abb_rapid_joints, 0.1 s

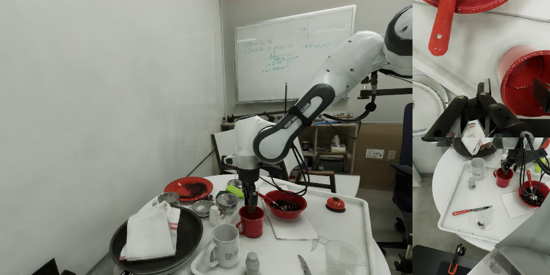R joints -30 49 28 -98 -28 137 -27, 651 -57 85, -2 3 -100, -62 78 4, 50. Camera 392 564 534, 56 -79 -25, -83 -56 -7
MoveAbsJ [-30.5,48.8,27.6,-97.7,-28.4,137.4,-26.7], vmax, fine, tool0;
g_MoveTo 50.4;

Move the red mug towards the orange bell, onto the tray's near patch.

MoveAbsJ [-28.7,50.2,25.5,-96.7,-30.3,139.4,-24.7], vmax, fine, tool0;
